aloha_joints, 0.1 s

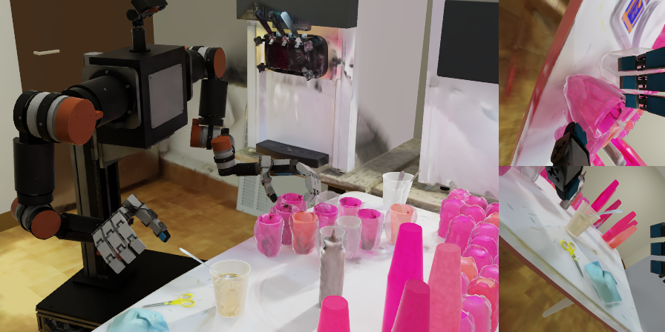R joints 86 -86 29 69 -97 -130 -31, 278 -477 138, 78 0 -62, 1 100 2, 141, tips -102 -34 150, -162 -199 128, -134 -218 125, -105 -237 123. L joints -92 -110 157 -73 -72 -63 58, 501 26 103, 22 -53 -82, 92 39 -1, 78, tips -102 53 142, -120 149 144, -91 163 142, -60 173 138. Camera 981 -1682 862, -32 88 -34, 94 34 0
[-1.603, -1.919, 2.742, -1.268, -1.258, -1.094, 1.005, 0.54, -0.102, 0.053, 0.142, -0.120, 0.149, 0.144, -0.091, 0.163, 0.142, -0.060, 0.173, 0.138, 1.507, -1.502, 0.508, 1.207, -1.698, -2.272, -0.550, 0.99, -0.102, -0.034, 0.150, -0.162, -0.199, 0.128, -0.134, -0.218, 0.125, -0.105, -0.237, 0.123]

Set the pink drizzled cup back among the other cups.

[-1.596, -1.887, 2.744, -1.356, -1.294, -1.076, 1.065, 0.57, -0.101, 0.053, 0.142, -0.120, 0.149, 0.144, -0.091, 0.163, 0.142, -0.060, 0.173, 0.138, 1.507, -1.502, 0.508, 1.207, -1.698, -2.272, -0.550, 0.99, -0.102, -0.034, 0.150, -0.163, -0.199, 0.128, -0.135, -0.219, 0.125, -0.105, -0.237, 0.123]
